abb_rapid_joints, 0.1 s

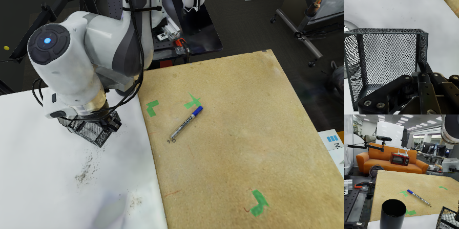R joints 6 22 -26 -128 18 146 7, 508 -192 120, 0 0 -100, 66 75 0, 3. Camera 801 -56 717, -44 9 -89, 21 98 -1
MoveAbsJ [5.8,21.7,-25.6,-127.9,17.6,146.2,7.2], vmax, fine, tool0;
g_MoveTo 3.1;

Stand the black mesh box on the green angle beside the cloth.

MoveAbsJ [10.5,19.7,-26.8,-132.1,17.9,148.5,18.3], vmax, fine, tool0;
g_MoveTo 0.2;
